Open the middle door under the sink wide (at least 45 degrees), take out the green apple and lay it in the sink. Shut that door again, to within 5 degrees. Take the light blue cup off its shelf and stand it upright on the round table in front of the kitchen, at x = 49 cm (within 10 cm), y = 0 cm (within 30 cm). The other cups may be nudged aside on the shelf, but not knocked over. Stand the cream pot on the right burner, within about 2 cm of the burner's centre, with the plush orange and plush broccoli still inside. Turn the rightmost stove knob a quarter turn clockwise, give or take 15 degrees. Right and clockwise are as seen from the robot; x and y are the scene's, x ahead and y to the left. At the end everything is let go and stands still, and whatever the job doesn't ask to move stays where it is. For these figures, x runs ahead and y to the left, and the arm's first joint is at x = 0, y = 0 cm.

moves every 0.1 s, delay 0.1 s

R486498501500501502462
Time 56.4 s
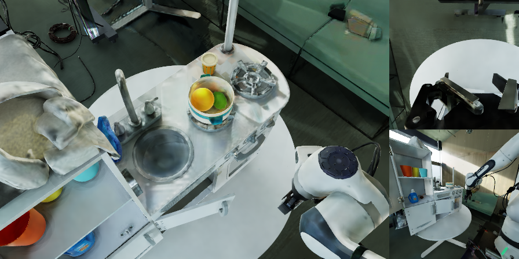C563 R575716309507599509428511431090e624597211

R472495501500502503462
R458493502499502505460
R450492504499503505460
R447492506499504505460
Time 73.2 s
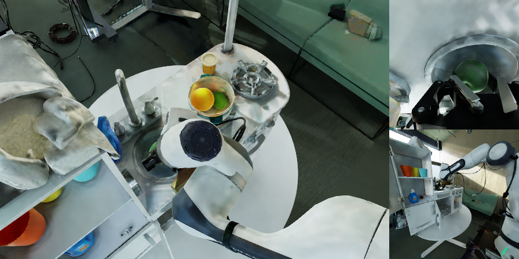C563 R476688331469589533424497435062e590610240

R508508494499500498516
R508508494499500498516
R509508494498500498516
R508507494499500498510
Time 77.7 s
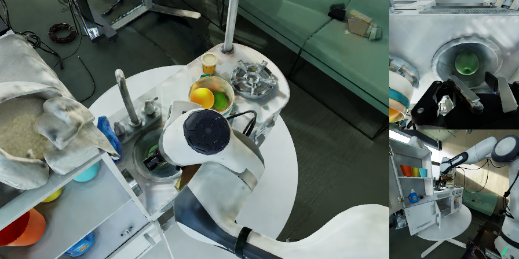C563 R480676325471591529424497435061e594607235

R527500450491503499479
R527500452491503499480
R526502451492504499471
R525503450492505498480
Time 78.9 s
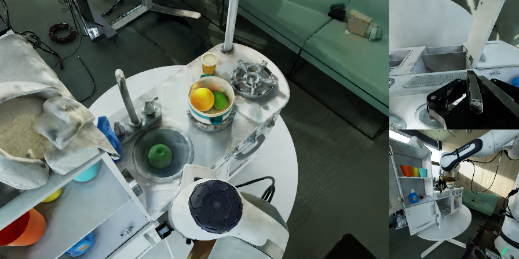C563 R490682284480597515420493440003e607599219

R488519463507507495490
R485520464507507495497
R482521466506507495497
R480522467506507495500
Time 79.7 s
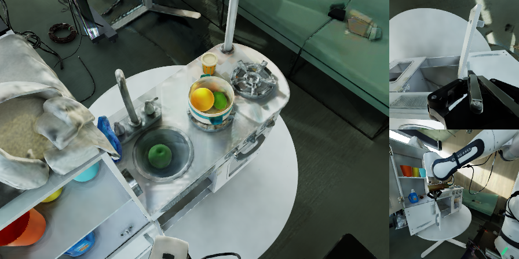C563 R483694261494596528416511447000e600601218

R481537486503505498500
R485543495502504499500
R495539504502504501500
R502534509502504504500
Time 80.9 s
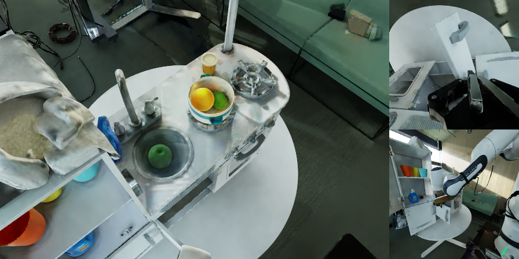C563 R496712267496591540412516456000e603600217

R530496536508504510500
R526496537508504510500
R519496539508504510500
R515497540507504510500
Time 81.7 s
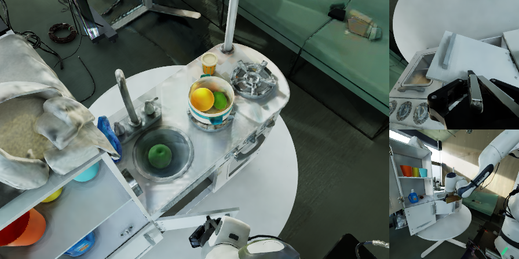C563 R511711292490582557407513465000e611599216

R486502543505503509500
R479503544504502509500
R475504539503502509500
R474504535503501508500
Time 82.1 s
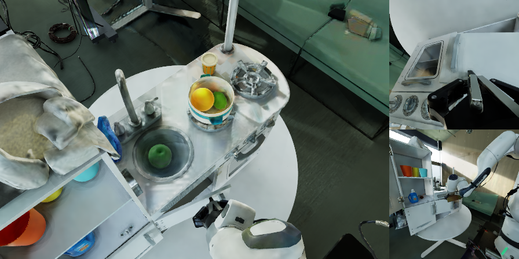C563 R512709305488577563406511469000e609599219

R476505525501501507500
R479504517500500506500
R481504510499500505500
R483503507499499505500
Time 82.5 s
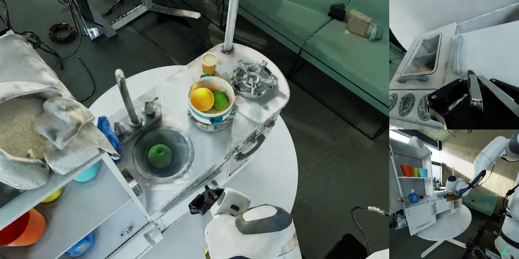C563 R510710313487575565405509471000e605601224

R483502506499499504500
R484502506499499504500
R484502507499499504500
R484503507499499504500
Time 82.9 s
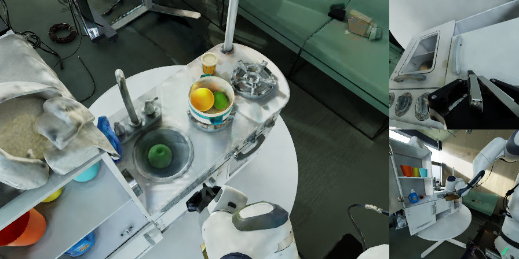C563 R508710314487574566405509471000e604601225

R492497495498501506500
R498490484498503509500
R502481472497506513500
R507473460497508515500
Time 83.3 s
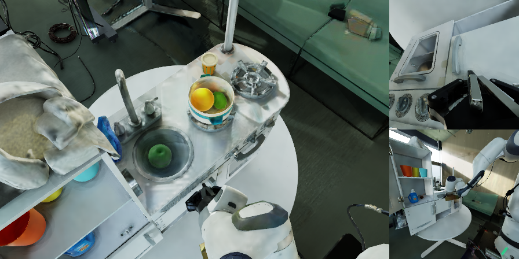C563 R508709314486574565404506473000e605601225

R500458452497511518514
R491446449498513521511
R483437450499516522519
R479434452499518522510
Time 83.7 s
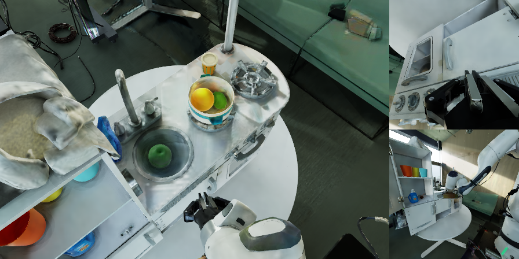C563 R505698303481572566402490482012e611599216

R477434454499518522519
R473434458499518523511
R469433463498518523521
R466434468496519523511
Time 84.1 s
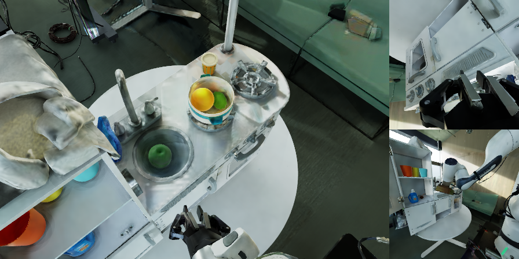C563 R498678290477567571405470498033e618598207

R461434474494518524522
R456434479492517524512
R451435486490516524523
R446437491489516524514
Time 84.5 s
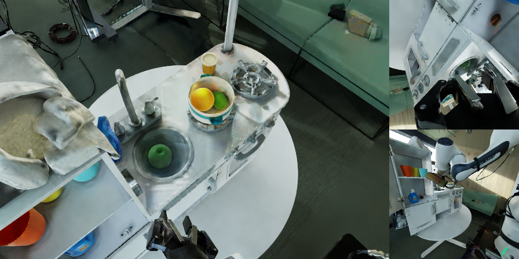C563 R488658283475563573415449514054e618598204

R441441496487515524523
R437443499486514524515
R435444501485514524522
R435444502485514524516
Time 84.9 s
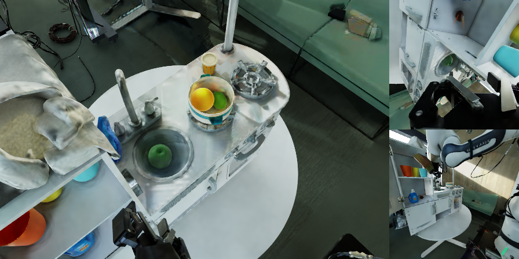C563 R476638282470562573432433529076e613598208

R449462501487510517511
R463481500490506511506
R476496499493503506500
R484502498495502503500
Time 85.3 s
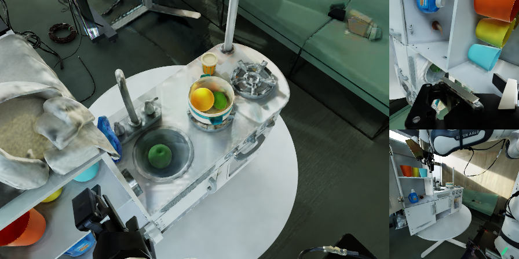C563 R465625283467562571446426540090e604600214

R488503497496502503500
R490501496496501502500
R491501497497501502500
R494501498
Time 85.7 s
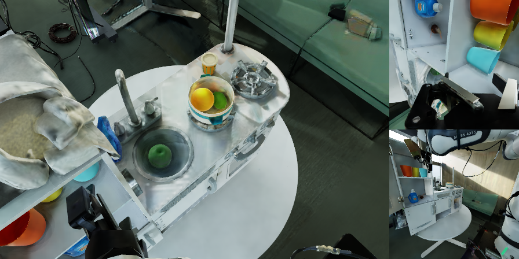C563 R462626283466564569448426542090e602600216

R497501500
hold
hold
R502499501
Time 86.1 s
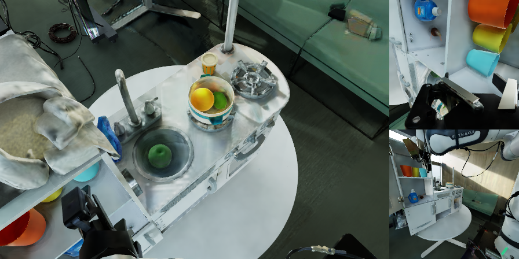C563 R460626282466564569449426544090e601601217

R502499501
R502500500
R502500500
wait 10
R495503512
R488507524499499500500
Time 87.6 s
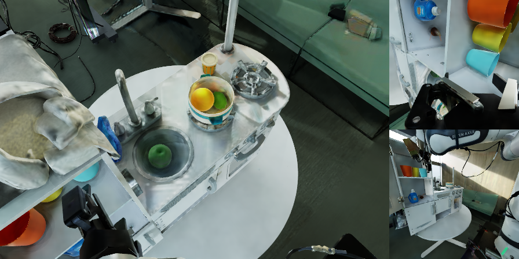C563 R461626283466564569449426544090e601601217

R479509534
R470509537
R468506530499497502500
R466503527500497502500
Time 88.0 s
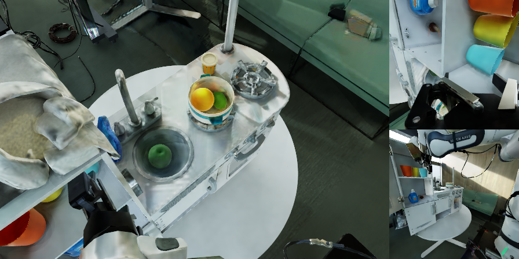C563 R460629290468566568449427546090e598602220

R467500525501497502500
R472497520501497502500
R475496517501497502500
R479496515501497502500
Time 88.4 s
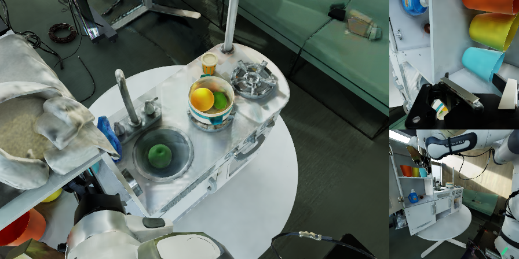C563 R455630295467566567449428546090e593604224

R482496512502497502500
R484497510502498501500
R486497508502498501500
R486497508502498501500
